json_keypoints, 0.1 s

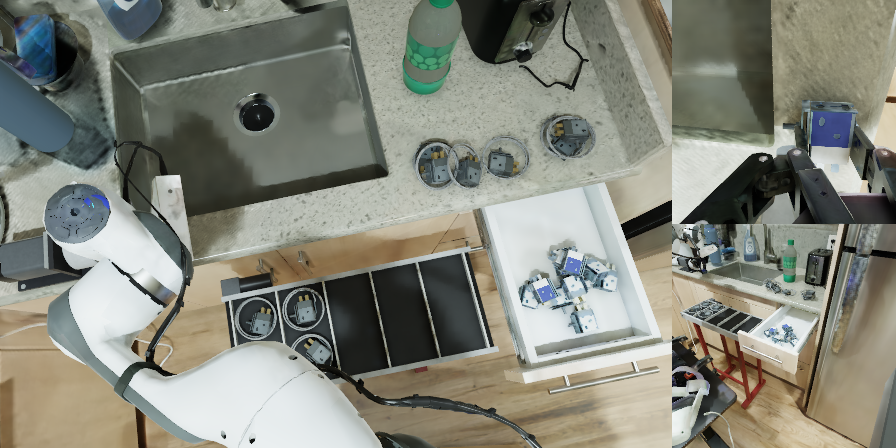R 643 576 36, 12 25 -96, -98 -15 -16, 36. Camera 444 181 850, 26 5 -97, -4 -100 -6
{"arm": {"points": [628.2, 545.5, 150.8, 670.1, 580.1, 40.1, 615.2, 571.7, 31.1]}}

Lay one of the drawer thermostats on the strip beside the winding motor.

{"arm": {"points": [626.1, 544.7, 150.4, 649.1, 576.1, 36.5, 629.6, 573.2, 33.5]}}
